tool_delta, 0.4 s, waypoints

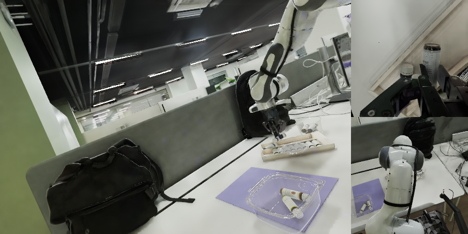R 454 349 913, 4 100 2, 31 1 -95, 21. Camera 411, -2 6 100, 93 37 0

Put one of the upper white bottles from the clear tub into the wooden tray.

R500500513500500500479
